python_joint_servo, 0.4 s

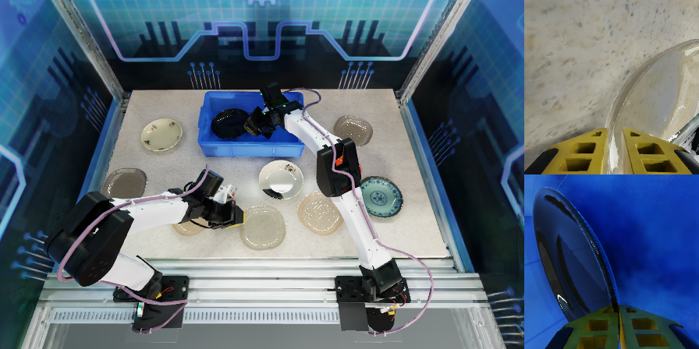R joints 28 153 137 -37 -23 61, 540 51 46, 31 61 -73, -32 -66 -68, 3. L joints -34 87 33 -9 32 -43, 192 66 24, 1 -64 -77, 1 -77 64, 11. Camera -113 0 846, 50 0 -87, 0 -100 0
right.servo_j([0.486, 2.678, 2.397, -0.646, -0.409, 1.068])
right.gripper.move(0.003)
left.servo_j([-0.598, 1.522, 0.579, -0.165, 0.563, -0.756])
left.gripper.move(0.011)

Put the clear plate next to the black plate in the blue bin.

right.servo_j([0.483, 2.608, 2.366, -0.651, -0.420, 1.056])
right.gripper.move(0.014)
left.servo_j([-0.606, 1.491, 0.592, -0.249, 0.581, -0.757])
left.gripper.move(0.000)
